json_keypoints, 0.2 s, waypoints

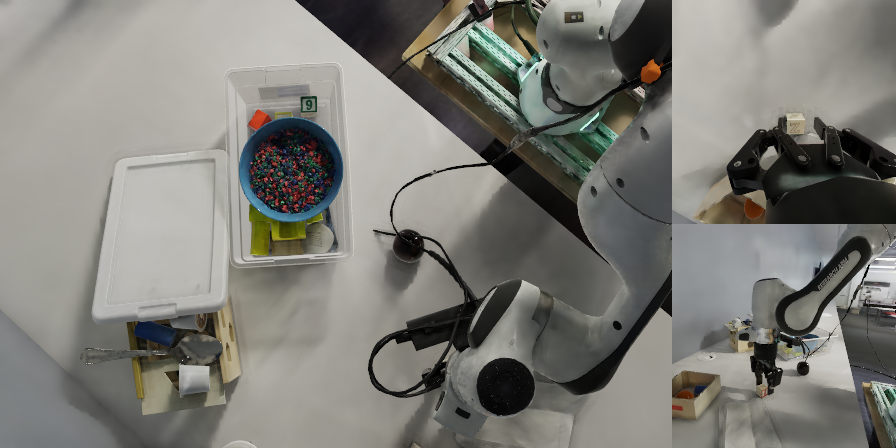R 515 167 29, -1 1 -100, -87 50 1, 58. Camera 592 -45 1204, -10 -8 -99, -67 74 0
{"arm": {"points": [516.0, 166.5, 148.5, 549.0, 147.7, 28.2, 481.1, 186.7, 28.9]}}

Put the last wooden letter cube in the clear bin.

{"arm": {"points": [521.2, 167.7, 142.6, 537.7, 158.3, 22.6, 504.5, 177.0, 22.7]}}
